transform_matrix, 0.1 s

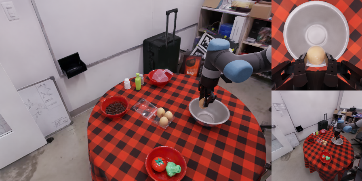R 545 -143 139, 0 0 -100, -83 56 0, 40. Camera 266 503 712, 61 -49 -62, -65 -76 -4
matrix: -0.563 -0.827 0.002 0.545 -0.827 0.563 0.000 -0.143 -0.001 -0.002 -1.000 0.139; gripper: 0.040

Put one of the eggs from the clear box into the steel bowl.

matrix: -0.563 -0.826 0.003 0.545 -0.826 0.563 -0.001 -0.142 -0.001 -0.003 -1.000 0.118; gripper: 0.000
